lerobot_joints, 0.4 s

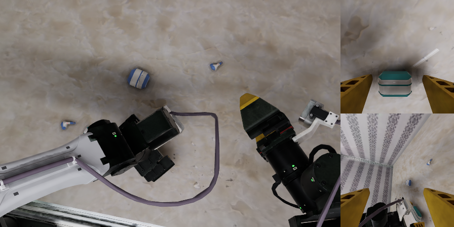R joints 19 64 25 25 -20 66, 323 -140 204, 77 60 -23, 4 -39 -92, 93. L joints -49 103 59 -31 -2 -8, 241 41 22, 19 -16 -97, -63 -77 0, 85. Camera 154 -24 769, 23 4 -97, 19 -98 0
{"right_j1.pos": 18.5, "right_j2.pos": 64.3, "right_j3.pos": 25.1, "right_j4.pos": 25.4, "right_j5.pos": -20.1, "right_j6.pos": 66.4, "right_grip.pos": 100, "left_j1.pos": -48.9, "left_j2.pos": 103.2, "left_j3.pos": 58.8, "left_j4.pos": -31.0, "left_j5.pos": -1.6, "left_j6.pos": -8.4, "left_grip.pos": 91}

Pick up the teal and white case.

{"right_j1.pos": 18.5, "right_j2.pos": 64.3, "right_j3.pos": 25.1, "right_j4.pos": 25.4, "right_j5.pos": -20.1, "right_j6.pos": 66.4, "right_grip.pos": 100, "left_j1.pos": -48.9, "left_j2.pos": 103.2, "left_j3.pos": 56.6, "left_j4.pos": -29.1, "left_j5.pos": -2.2, "left_j6.pos": -8.9, "left_grip.pos": 91}
